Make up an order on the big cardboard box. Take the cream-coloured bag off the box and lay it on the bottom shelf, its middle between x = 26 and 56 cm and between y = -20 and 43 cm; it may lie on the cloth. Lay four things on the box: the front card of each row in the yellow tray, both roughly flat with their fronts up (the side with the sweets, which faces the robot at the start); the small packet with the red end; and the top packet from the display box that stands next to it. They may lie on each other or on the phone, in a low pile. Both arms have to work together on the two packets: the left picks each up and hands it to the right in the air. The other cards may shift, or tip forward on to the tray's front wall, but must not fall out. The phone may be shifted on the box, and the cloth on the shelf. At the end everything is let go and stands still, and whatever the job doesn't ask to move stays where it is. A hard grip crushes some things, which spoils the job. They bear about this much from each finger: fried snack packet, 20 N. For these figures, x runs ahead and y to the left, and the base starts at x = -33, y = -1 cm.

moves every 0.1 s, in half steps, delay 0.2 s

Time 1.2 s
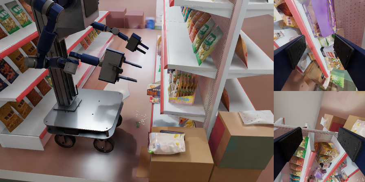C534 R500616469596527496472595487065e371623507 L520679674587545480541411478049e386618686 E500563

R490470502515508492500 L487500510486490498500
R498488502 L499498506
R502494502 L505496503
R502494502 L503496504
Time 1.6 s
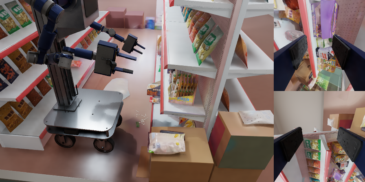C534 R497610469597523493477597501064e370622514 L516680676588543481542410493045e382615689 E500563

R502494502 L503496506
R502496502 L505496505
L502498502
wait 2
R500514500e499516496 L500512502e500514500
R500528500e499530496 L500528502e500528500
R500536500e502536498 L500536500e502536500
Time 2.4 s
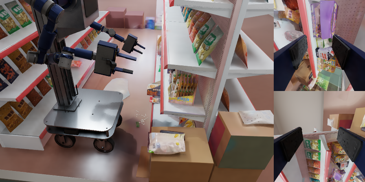C534 R497610469597523493477597501064e370623514 L516680676589542481542409493045e382616690 E500563

R500536500e502536500 L500536500e500536498
R500536500e502536500 L500536500e502536498
R500536500e502536500 L500538500e500536500
R500536500e502536498 L500536500e502536500
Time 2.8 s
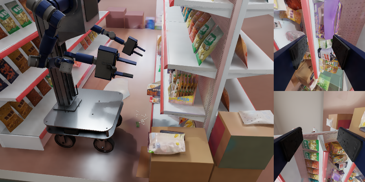C534 R497617469597523493477597502064e370630514 L516688676589542481542409492045e382623690 E500563

R500536500e502536498 L500536500e500536498
R500536500e502536500 L500536500e502536498
R500536500e502536500 L500536498e500536500
R500536500e502536498 L500536500e500536500
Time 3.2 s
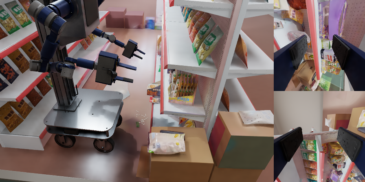C534 R497624469597523493478597502064e370637514 L516695676589542481542409492045e382630690 E500563

R500536500e502536498 L500536500e502536500
R500538500e502536500 L500538500e502536500
R500536500e502534500 L500536500e502536500
R500536500e502536498 L500536500e500534498
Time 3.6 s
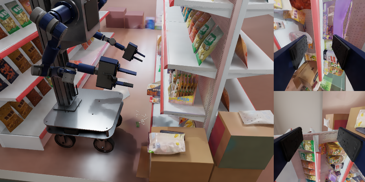C534 R497631469597523493477597502064e370644514 L516701677589542481542409493045e382637690 E500563

R502536500e502536498 L500536500e500536498
R502536500e502536500 L500536500e500536500
R500536500e502536500 L500536500e500536500
R500536500e500536500 L500536500e500536498
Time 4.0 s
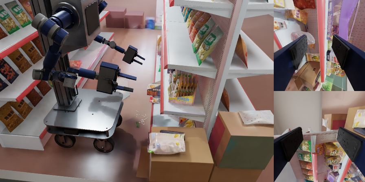C534 R497638469597523493477597502064e370651514 L516708676589542481542409493045e382644690 E500563

R500536500e500536500 L500536498e502536498
R500536500e500536500 L500536500e502536500
R500536502e502536500 L500536500e500536500
R500536500e502536500 L500538500e500536500
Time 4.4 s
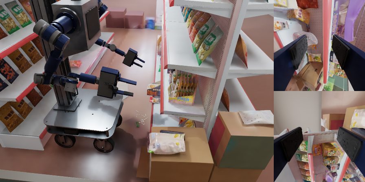C534 R497645469597523493477597502064e370658514 L516715676589542481542409492045e382651690 E500563

R500536500e502536498 L500538500e502536500
R500536500e500536498 L500536500e500536498
R500536500e502536500 L500536500e500536498
R500536500e502536500 L500536500e500536500
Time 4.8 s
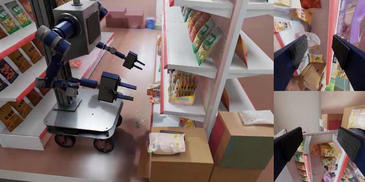C534 R497652469597523493477597502064e370665514 L516723676589542481542409492045e382658690 E500563

R500536500e502536500 L500536500e500536500
R500536500e502536498 L500536500e500536500
R500536500e500534498 L500536498e502536498
R500538500e502534500 L500536498e502534498
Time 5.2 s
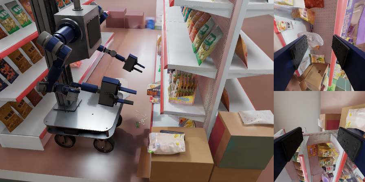C534 R497659469597523493477597502064e370672514 L516730676589543481542410493045e382665690 E500563

R500536500e502536500 L500536500e502536500
R500536500e502536498 L500536500e500536500
R500536500e502536498 L500536500e502536500
R500536500e502536500 L500536500e502536500
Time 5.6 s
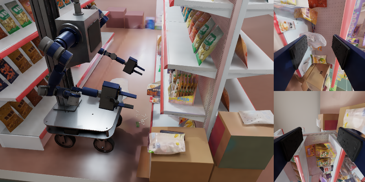C534 R497666469597523493477597502064e370679514 L516736677589542481542409492045e382672690 E500563

R502536500e502536500 L500536500e502536500
R500536502e502536498 L500536500e502536500
R500536500e502536500 L500538500e500536500
R500538500e502536500 L500538500e502536498
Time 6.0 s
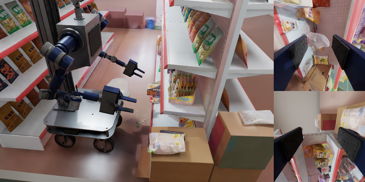C534 R497673469597523493477597502064e370686514 L516743677589542481542409492045e382679690 E500563

R500536500e502536498 L500536500e500536498
R500536500e502536498 L500536500e500536498
R500536500e502536500 L500536500e500536500
R500536500e502536500 L500536500e500534500
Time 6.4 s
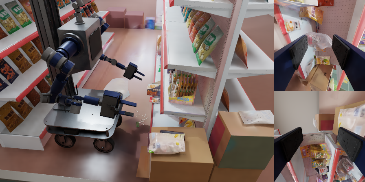C534 R497680469597523493478597502064e370693514 L516751676589542481542409492045e382686690 E500563

R500536500e502536498 L500536500e502536500
R500536500e502536498 L500536500e500536498
R500538500e502536500 L500536500e502536498
R500536500e502534500 L500538500e502534500
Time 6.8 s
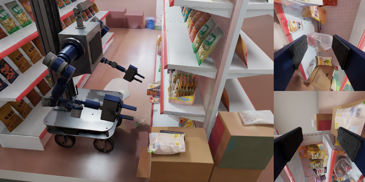C534 R497687469597523493478597502064e370700514 L516758676589542481542409492045e382693690 E500563

R500536500e502534498 L500536500e502534500
R502536500e502536498 L500536500e500536498
R502536500e502536498 L500536500e500536498
R500536500e502536500 L500536500e500536500
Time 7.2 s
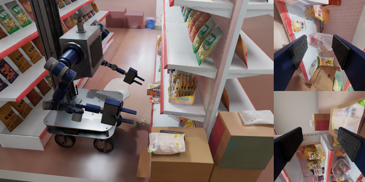C534 R497694469597523493478597502064e370707514 L516765676589543481542410492045e382700690 E500563

R500536500e502536500 L500536500e500536500
R500536500e502536500 L500536500e500536498
R500536500e502536500 L500536500e500536498
R500536500e502536500 L500538498e500536500
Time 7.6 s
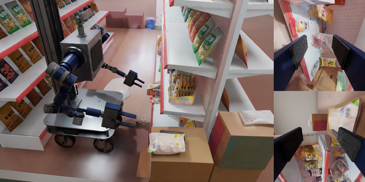C534 R497701469597523493477597502064e370713514 L516772676589543481542410492045e382706690 E500563

R500524500e500524498 L500524498e500524500
R500512500e500512498 L500512500e500512500
R500506500e502506500 L500506500e500506500
R500506500e504510499 L500506500e500508498
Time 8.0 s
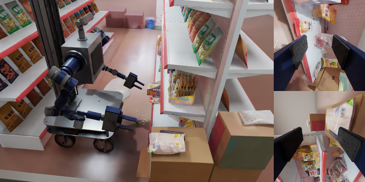C534 R497706469597522493478597502064e370718514 L516776676589543481542410492045e382711690 E500563

R500506500e504512497 L500506500e498510498
R500508502e502510498 L500506500e500508500
R500506500e502506498 L500506500e500506500
R500506500e504510497 L500506500e500508500
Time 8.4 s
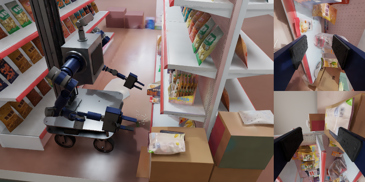C534 R497707469597522493478597501064e370719514 L516777676589542481542409492045e382712690 E500563

R500506500e504512497 L500506500e498510500
R500506500e504510497 L500508500e500508500
R500506500e504508497 L500506500e500506500
R500506500e504510497 L500506500e500508500
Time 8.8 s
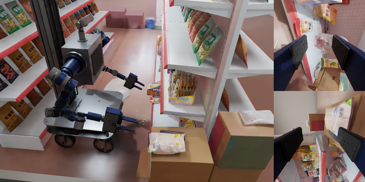C534 R497708469597522493478597502064e370720514 L516778676589542481542409492045e382713690 E500563

R500506500e504512497 L500506500e498510500
R500506502e504510497 L500508500e500508500
R500506500e502508498 L500506500e500506500
R502504500e503508495 Le498506500
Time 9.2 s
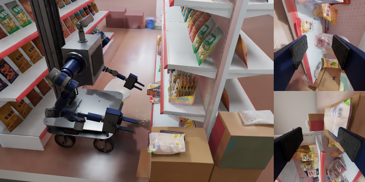C534 R497709469597523493478597501064e370721514 L516779676589542481542409492045e382714690 E500563

Re503508495 Le498504498
Re504508497 Le498504498
Re504508497 Le498504500
Re504508497 Le498504500
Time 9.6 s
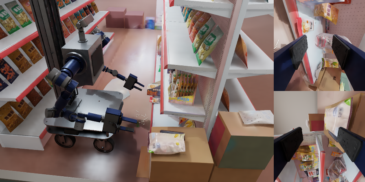C534 R497709469597522493478597501064e370721515 L516780676588543481542410492045e382714690 E500563

hold
hold
hold
hold
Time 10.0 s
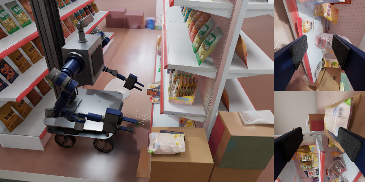C534 R497709469597522493478597501064e370722515 L516780676588543481542410492045e382715690 E500563

R500516500e499516496 L500514500e500516498
R500528500e499530496 L500528500e500530498
R500536500e502536498 L500536500e500536498
R500536500e500536500 L500536500e500536498
R500536500e502536500 L500538500e500536500
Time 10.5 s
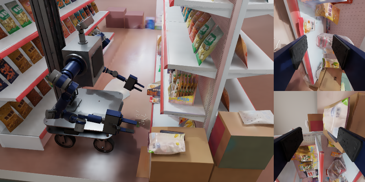C534 R497713469597522493478598502064e370725515 L516784676589543481542410492045e382719689 E500563

R500536500e500536500 L500536500e500536500
R500536500e500536498 L500536500e500536498
R500536500e500536500 L500536500e500536498
R498538500e500536500 L500536500e500536500
